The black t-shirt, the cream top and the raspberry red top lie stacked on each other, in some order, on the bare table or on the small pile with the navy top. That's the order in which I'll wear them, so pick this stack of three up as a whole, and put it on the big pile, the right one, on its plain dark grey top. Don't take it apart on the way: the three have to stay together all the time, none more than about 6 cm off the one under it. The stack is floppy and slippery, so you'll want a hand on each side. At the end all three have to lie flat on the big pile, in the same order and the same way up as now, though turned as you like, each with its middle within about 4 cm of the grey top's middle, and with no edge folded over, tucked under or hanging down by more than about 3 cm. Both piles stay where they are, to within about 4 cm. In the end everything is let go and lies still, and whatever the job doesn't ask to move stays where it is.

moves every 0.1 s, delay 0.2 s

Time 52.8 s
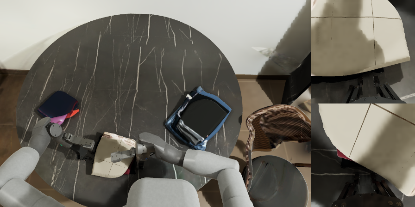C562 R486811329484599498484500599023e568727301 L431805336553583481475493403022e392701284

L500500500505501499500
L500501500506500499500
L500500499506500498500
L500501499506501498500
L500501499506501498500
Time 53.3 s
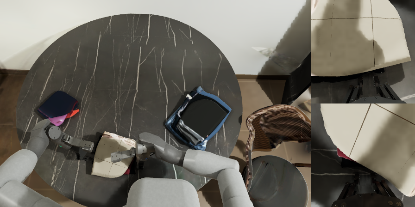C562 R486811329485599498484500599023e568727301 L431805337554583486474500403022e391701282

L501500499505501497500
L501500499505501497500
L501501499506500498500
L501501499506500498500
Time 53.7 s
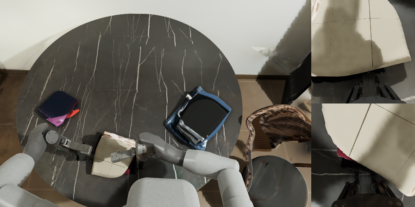C562 R486811329485599498484500599023e568727301 L431806337556582492473509404022e389700279

L501500499506501498500
L501500500506501498500
L501500500506501498500
L501500500506501498500
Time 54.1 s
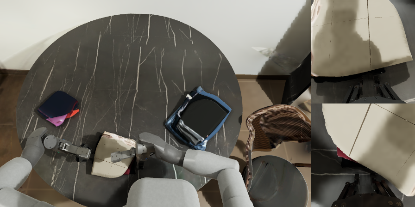C562 R486811329485599498484500599023e568727301 L431806337558581499473518405022e388699276

L501500499506500498500
L501500499506500497500
L501500499506501497500
L501501500505501498500
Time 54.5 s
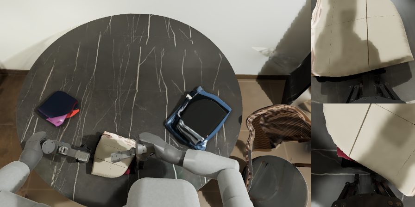C562 R486811329485599498484500599023e568727301 L431806337560579506473527408022e387699273

L501501500505501498500
L501500499506501498500
L501500499506500498500
L501500499505500497500
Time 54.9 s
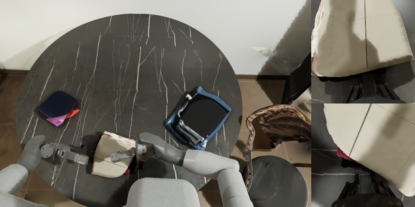C562 R486811329485599498484500599023e568727301 L431806338563577511473534410022e386699271

L502500498505501497500
L501501498506501498500
L502500498503501499500
L502500498
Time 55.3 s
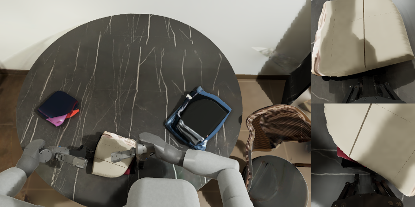C562 R486811329485599498484500599023e568727301 L431806338565574518474544414022e386699270

L502500499
L502500499
hold
hold
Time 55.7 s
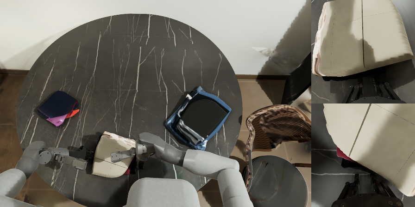C562 R486811329485599498484500599023e568727301 L431806338565573519474545415022e385699269

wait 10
L501500500500499497500
L501499500500498495500
L501500500499497494500
L501500500499497494500
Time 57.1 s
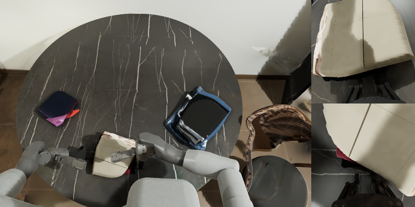C562 R486811329485599498484500599023e568727301 L431806338567571519476546415022e386699269

L501501499500497495500
L498501499500497496500
L497501500500497495500
L497501501500497495500
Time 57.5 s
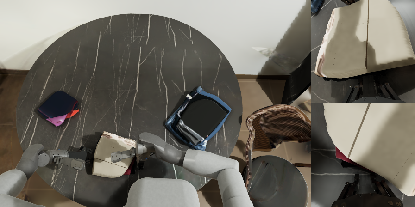C562 R486811329485599498484500599023e568727301 L433805337572566521482547414022e386700270

L497501500500497496500
L497501500500497496500
L498501500500496496500
L498502500500495497500
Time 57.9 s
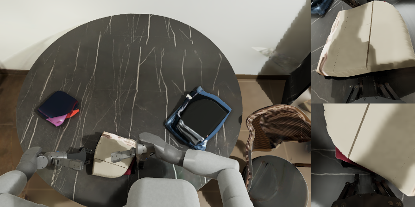C562 R486811329485599498484500599023e568727301 L433805337577559524489549413022e387702271

L498501500500495497500
L498501500500495497500
L498501500501494497500
L498501500501494497500
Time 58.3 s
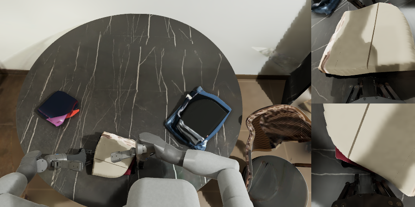C562 R486811329485599498484500599023e568727301 L434805337578555529498549413022e387703271

L497501498500495498500
L497500499500495498500
L497500499501494498500
L497501499501494498500
